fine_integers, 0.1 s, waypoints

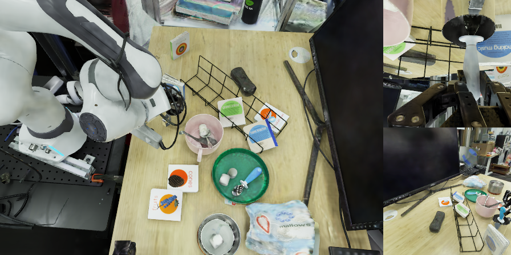R 367 118 146, 37 70 -61, -88 47 0, 23. Camera 456 -337 797, -3 46 -89, 100 7 0
36719,11801,14583,-11783,19661,5829,2290

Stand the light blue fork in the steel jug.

37325,12014,12312,-11950,19905,5727,99
